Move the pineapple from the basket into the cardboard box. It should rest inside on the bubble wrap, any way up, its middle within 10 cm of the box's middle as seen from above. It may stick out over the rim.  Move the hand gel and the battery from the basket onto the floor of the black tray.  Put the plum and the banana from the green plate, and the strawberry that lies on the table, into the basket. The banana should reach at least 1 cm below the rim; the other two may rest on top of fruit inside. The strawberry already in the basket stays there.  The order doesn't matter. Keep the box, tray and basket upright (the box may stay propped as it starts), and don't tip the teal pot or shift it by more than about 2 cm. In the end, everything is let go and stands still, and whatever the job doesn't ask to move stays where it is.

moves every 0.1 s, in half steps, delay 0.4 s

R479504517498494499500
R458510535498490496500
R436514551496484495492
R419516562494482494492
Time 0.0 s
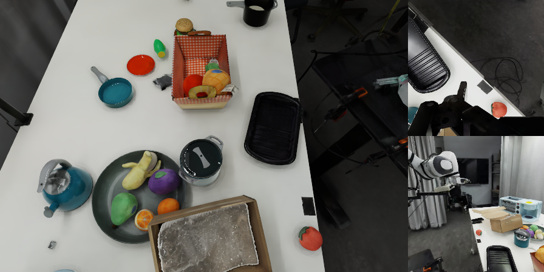C563 R606604299490599508566513426088e694499372

R412518565493478496494
R432514546497482498500
R434514543497482498500
R429512542497480498500
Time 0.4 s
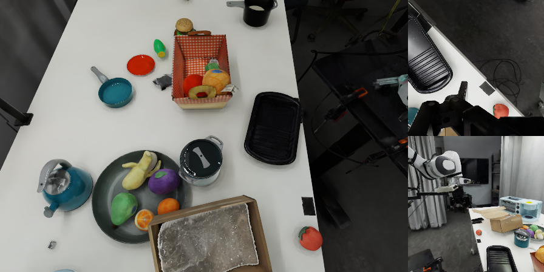C563 R602605303492599506569510428083e692499372

R417510551497478498500
R428506541497484501500
R424508544498484499500
R423510545498480499500
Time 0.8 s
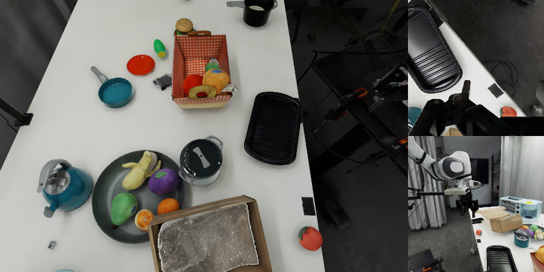C563 R593608311496600503574505433080e688498372

R413512553497478498500
R427508543498482499500
R423510545497484498493
R418510545497482498493
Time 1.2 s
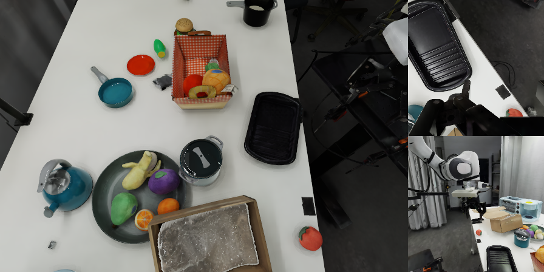C563 R586610318497600501578503438080e684497371

R412512550495480497494
R427508539495484497500
R424510539495484497500
R422510542495482497500
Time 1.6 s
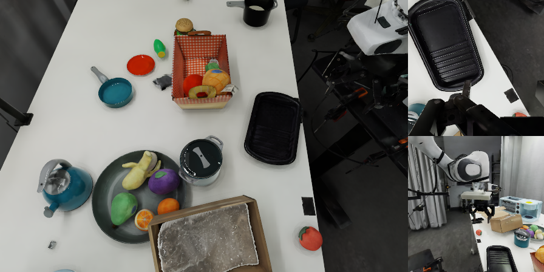C563 R576612326500600499584500445076e677497369

R415512550493480496500
R431508541495484497500
R428510544496484495500
R426510545495482492500
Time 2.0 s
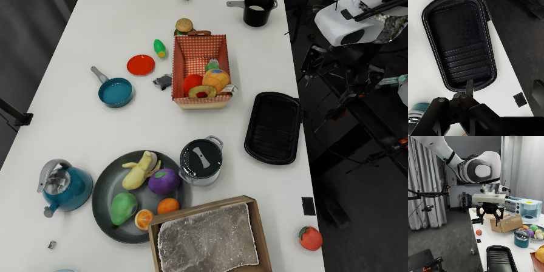C563 R567614333502600498588497452073e669497367

R420510550494480491500
R435506541495484492500
R430508545495484492500
R429508547495482492500
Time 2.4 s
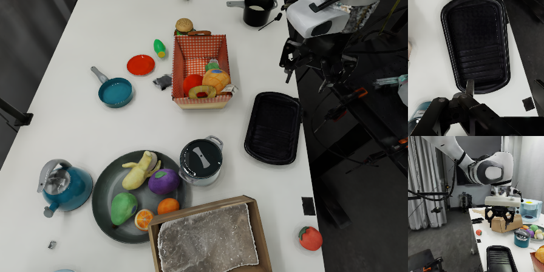C563 R558616340503600496591495459073e661498365

R420508553494480491500
R435506541495484492500
R430508545495486492493
R427510546497484493493
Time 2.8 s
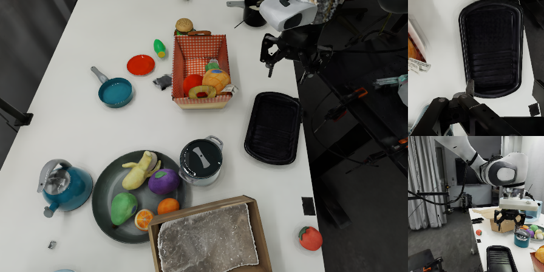C563 R549618347507600494594492466073e652501363

R418510552494484494494
R434508543496488495500
R430510545494486494500
R428512548494484494500
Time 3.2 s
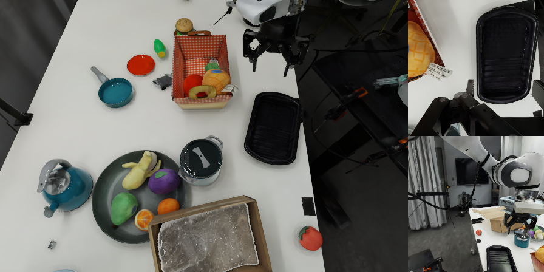C563 R541620354510599493595489473069e643504361

R418512552494482494500
R432510542496486495500
R429514542494486494500
R427518543493482493500
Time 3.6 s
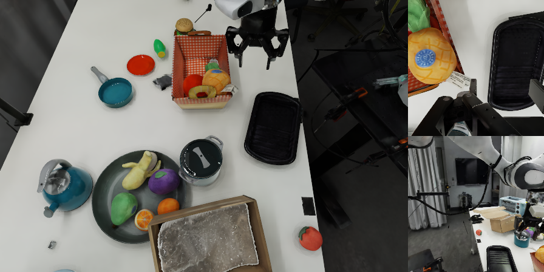C563 R532622361512599492597486478066e634509361

R420520550493480493500
R432516539494484494500
R432522539493482493493
R435522534493480493493
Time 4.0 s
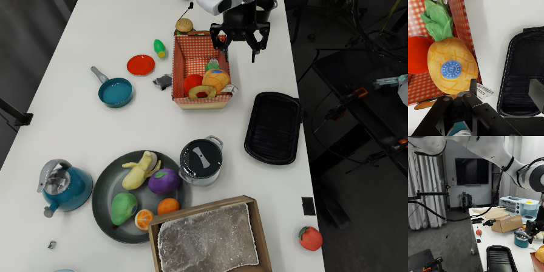C563 R524624368515599492597484485066e625515362

R434522531493480493494
R437520531492482495500
R445516526493484496500
R454514520492486497500
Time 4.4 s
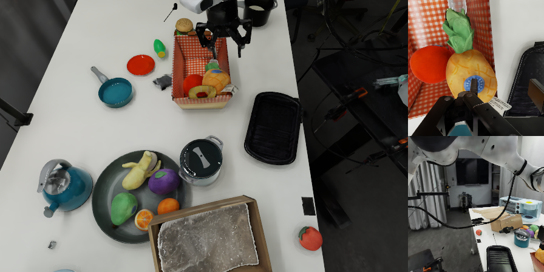C563 R517627375518598492598481491065e617523363

R461510515492488497500
R467508510494490498500
R471506508494490498500
R474504507494490498500
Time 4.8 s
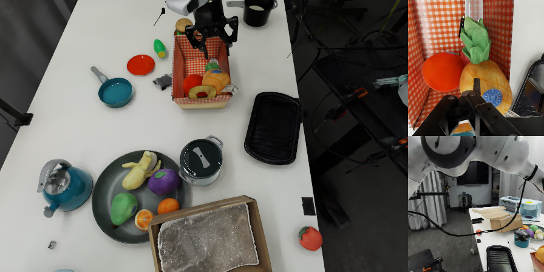C563 R510632380523597491597477500059e609533367

R474504507494490498500
R476504508494492498500
R480500506496494499500
R485498505496496499500
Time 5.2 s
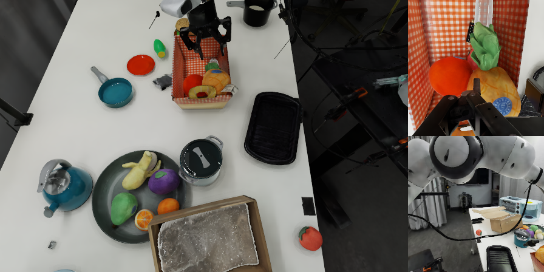C563 R507634382524597491597476504059e605539368

R487494501
R491492499
R491490499
R493490500
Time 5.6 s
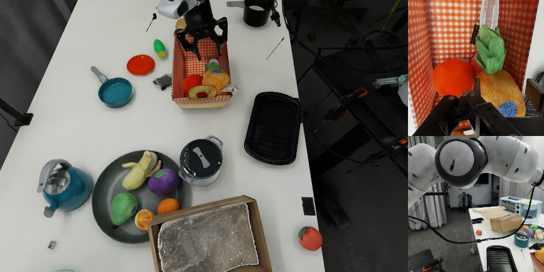C563 R504636383525596491597475507059e603544370

R493492500
R494496501
hold
hold
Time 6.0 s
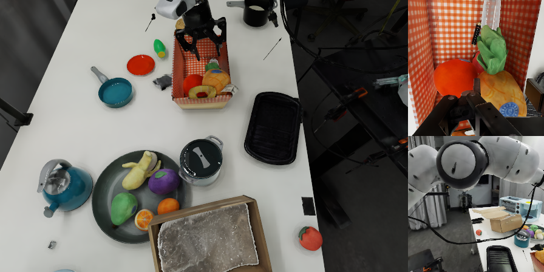C563 R504636383526596491597475507059e602545370

hold
hold
hold
hold
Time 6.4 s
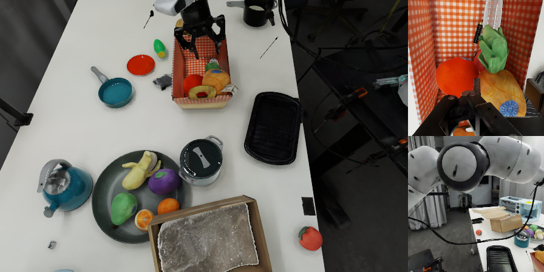C563 R503635384525596489597475508059e602546371

hold
R506526506
R510554514
R512582518
R513596520
R511584517501498503500
R509572508
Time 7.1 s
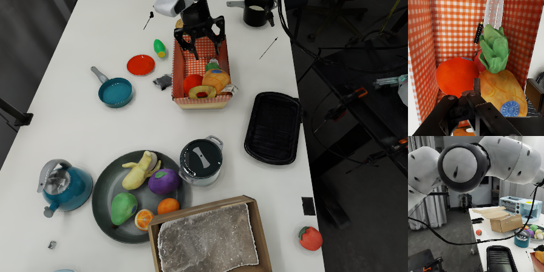C563 R503636384526596489596475509059e601547371

R508556503
R506544499
R506534499
R506530499
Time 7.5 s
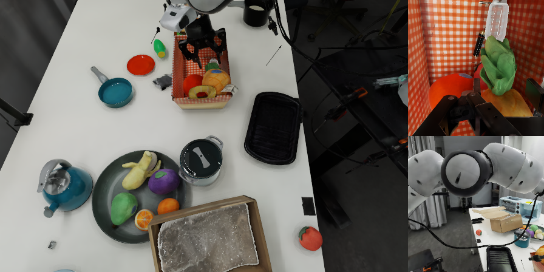C563 R505648386528596490596473509059e600550372

R506528499
R506526499
R506526499
R506526499
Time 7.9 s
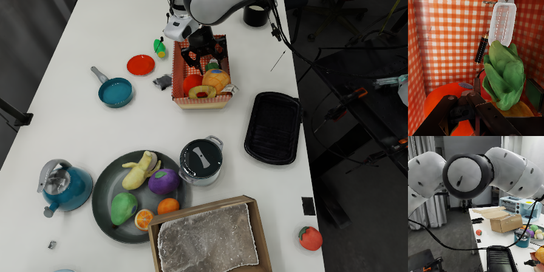C563 R507654386528595489596473509059e600551372

R504526501
R503522499
R502518501
R500512500
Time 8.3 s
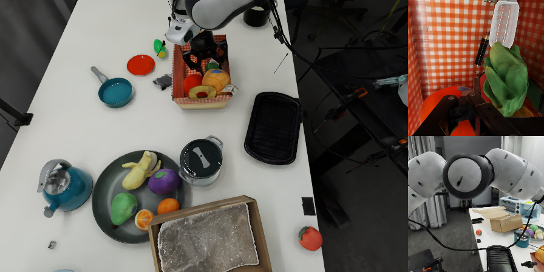C563 R507657386528595489596473509059e600552371

R500510500
R500508500
R500508500
R503506499
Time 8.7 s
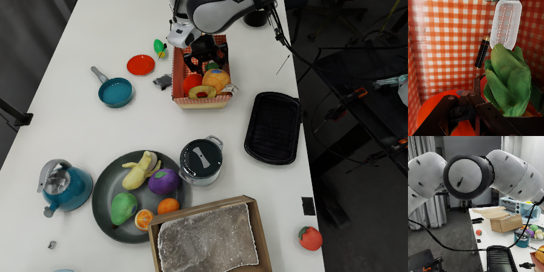C563 R508659386528595489596473509059e600552371

R504500501
R506494499
R504490498
R504490498
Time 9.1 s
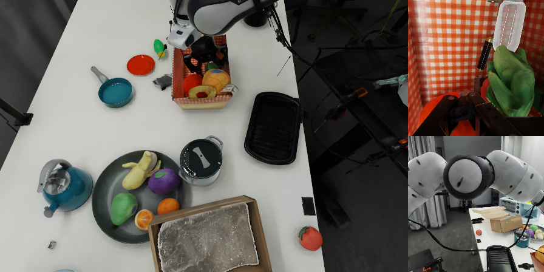C563 R507661386526596490596475509059e600552371

R503494499
hold
hold
R501504503
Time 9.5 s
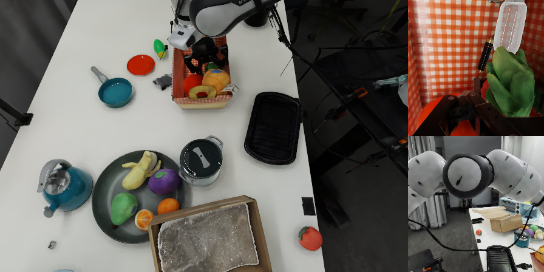C563 R508661386525596490596475509059e600551371

R501504503
R501504503
R501504503
R501504503
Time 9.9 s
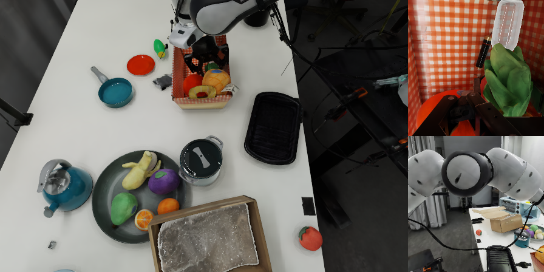C563 R508660385526596489596475509059e600550371

R501504503
R501504503
R501504503
R501504503
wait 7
R497498501500500500460
R497498501500500500460
R497498501500500500460
R496498499500500500460
R496496499500500500464
R496496499500500500463
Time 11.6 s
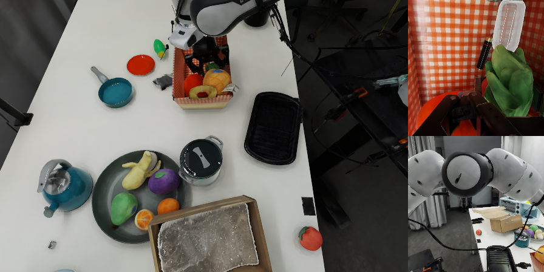C563 R508661386526596490596475509051e600550371

R496496499500500500463
R497498498
hold
hold
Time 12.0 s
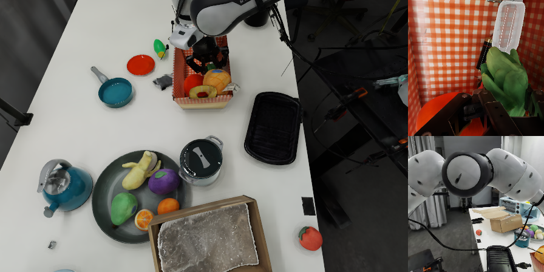C563 R508661386526596490596475509037e600550371

hold
R497474501
R491448503
R488406504
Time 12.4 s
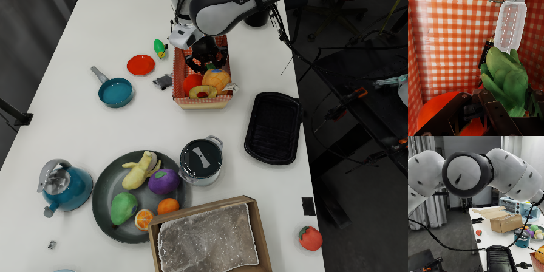C563 R508660386525596490596475509037e600550371

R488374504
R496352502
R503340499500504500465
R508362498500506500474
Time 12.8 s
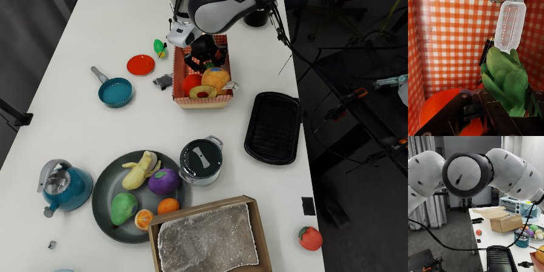C563 R507657386526596490596475510037e600550371

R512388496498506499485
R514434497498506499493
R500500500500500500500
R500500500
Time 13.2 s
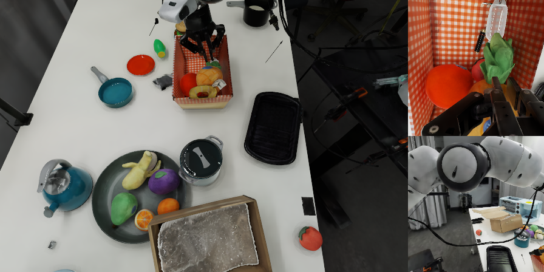C563 R504638386525596491596476511011e602546372

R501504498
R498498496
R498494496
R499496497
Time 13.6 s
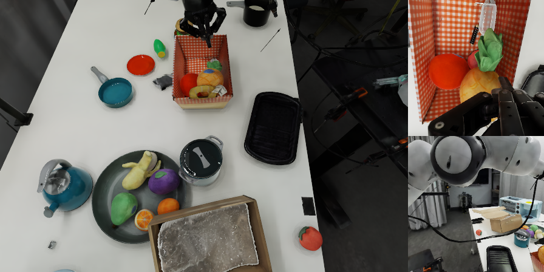C563 R504627386525596491597476511000e604542372

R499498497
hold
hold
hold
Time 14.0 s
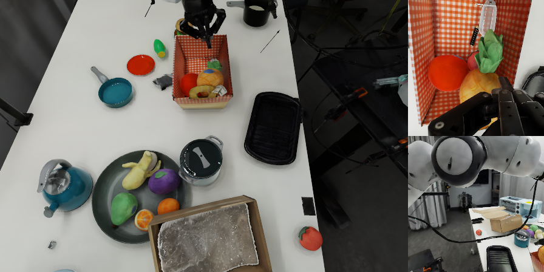C563 R504628386525596492596476511000e604542372

hold
hold
hold
hold
